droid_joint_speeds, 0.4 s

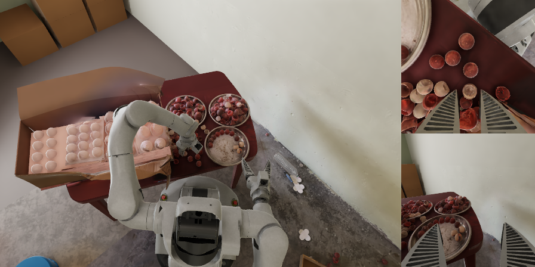R joints -142 5 9 -166 5 -24 6, 360 -268 202, 94 -2 -35, -3 -100 0, 119. L joints -47 13 144 -105 -45 27 -37, 463 103 40, 6 9 -99, -82 58 0, 41. Camera -152 -1 1328, 50 1 -87, 7 -100 2

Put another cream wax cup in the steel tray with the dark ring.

[0.00, 0.00, 0.00, 0.00, 0.00, 0.00, 0.00, 0.01, 0.07, -0.02, 0.02, 0.05, 0.02, 0.00, 0.04, 0.65]
